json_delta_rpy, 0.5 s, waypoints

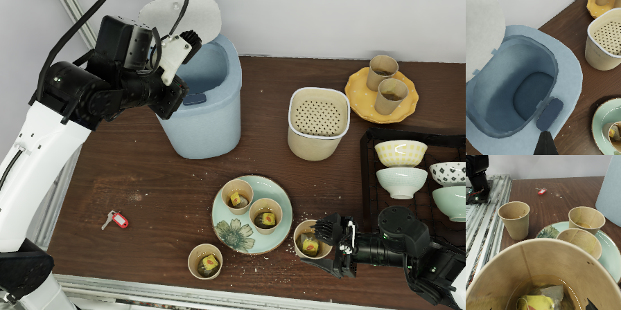R 178 -89 134, 16 90 -40, 99 -17 1, 65. L 422 160 325, 60 -34 -72, -64 -74 -18, 0. Camera -2 7 862, 46 8 -89, 4 -100 -7

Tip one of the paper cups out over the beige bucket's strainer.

{"right": {"position": {"x": 129.9, "y": -20.1, "z": 62.3}, "rotation": {"roll": 1.2, "pitch": 1.1, "yaw": -16.4}, "grip": 0.66}, "left": {"position": {"x": 1.0, "y": 1.9, "z": 0.0}, "rotation": {"roll": 0.1, "pitch": 0.0, "yaw": 0.1}}}
